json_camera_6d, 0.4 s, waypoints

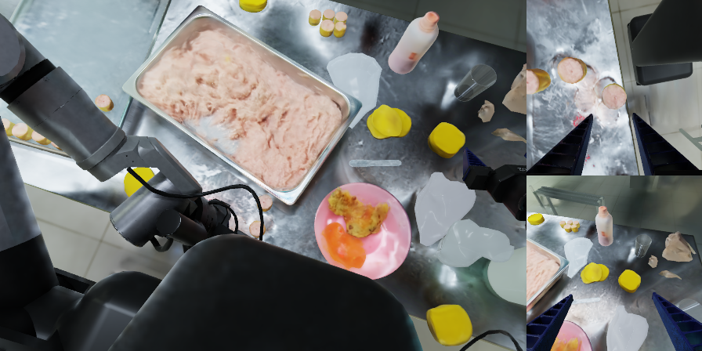R 404 -37 564, 5 -63 78, 100 7 -1, 103. L -94 139 728, 24 39 89, -47 85 -24, 52. Camera 807, 0 -28 -96
{"right": {"position": [0.404, -0.037, 0.564], "rotation": [0.041, -0.776, -0.630, 0.998, 0.065, -0.015], "gripper": 0.103}, "left": {"position": [-0.094, 0.139, 0.728], "rotation": [0.850, 0.363, -0.382, -0.471, 0.848, -0.242], "gripper": 0.052}}

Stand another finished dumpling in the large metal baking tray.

{"right": {"position": [0.404, -0.037, 0.564], "rotation": [0.041, -0.776, -0.630, 0.998, 0.065, -0.015], "gripper": 0.103}, "left": {"position": [-0.091, 0.142, 0.731], "rotation": [0.850, 0.363, -0.382, -0.472, 0.847, -0.243], "gripper": 0.052}}
